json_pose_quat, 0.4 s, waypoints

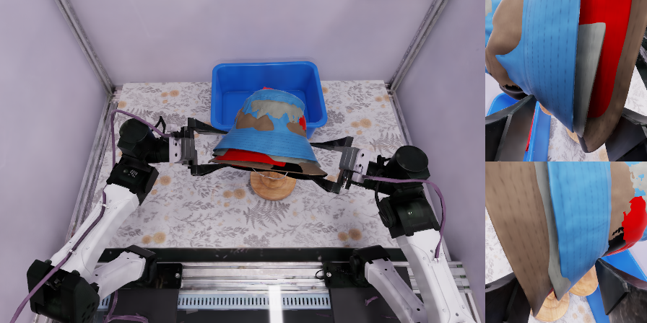R 187 -127 361, 34 94 1, 83 -30 47, 65. L 217 65 360, 2 -100 1, -89 -2 -46, 69. Camera -186 16 976, 51 1 -86, 0 -100 -2
{"right": {"position": [0.187, -0.127, 0.361], "rotation": [0.254, -0.461, -0.534, -0.662], "gripper": 0.065}, "left": {"position": [0.217, 0.065, 0.360], "rotation": [0.363, 0.371, -0.597, 0.612], "gripper": 0.069}}

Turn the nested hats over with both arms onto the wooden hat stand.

{"right": {"position": [0.223, -0.140, 0.364], "rotation": [0.122, -0.310, -0.620, -0.710], "gripper": 0.059}, "left": {"position": [0.262, 0.055, 0.360], "rotation": [0.251, 0.203, -0.665, 0.673], "gripper": 0.065}}
